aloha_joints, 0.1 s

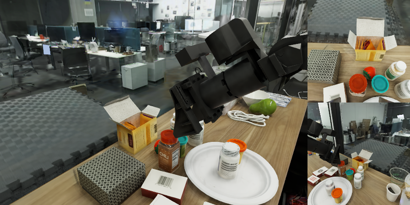R joints 3 112 97 -21 0 0, 540 25 138, 80 3 -60, 4 -100 0, 70. Camera 341 381 374, 59 -71 -39, -77 -63 -1
[0.047, 1.962, 1.689, -0.373, 0.003, 0.002, 0.94]

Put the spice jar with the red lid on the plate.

[0.056, 2.084, 1.769, -0.333, 0.007, 0.005, 0.97]
